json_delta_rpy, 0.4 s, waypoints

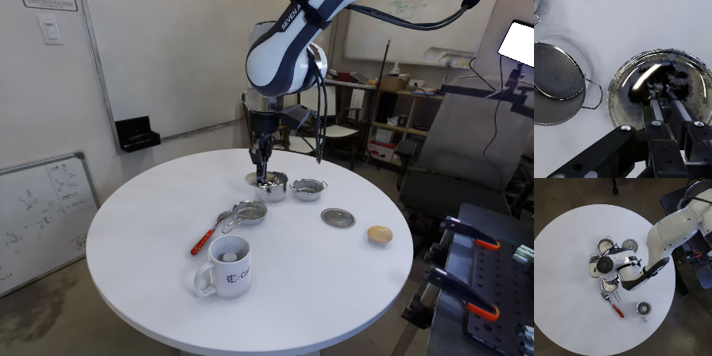R 637 24 145, -1 2 -100, -31 95 3, 12. Camera 243 527 463, 53 -71 -47, -79 -62 5

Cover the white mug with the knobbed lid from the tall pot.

{"arm": {"position": {"x": -78.7, "y": 171.8, "z": 11.1}, "rotation": {"roll": -1.4, "pitch": -0.9, "yaw": -0.7}, "grip": 0.00}}
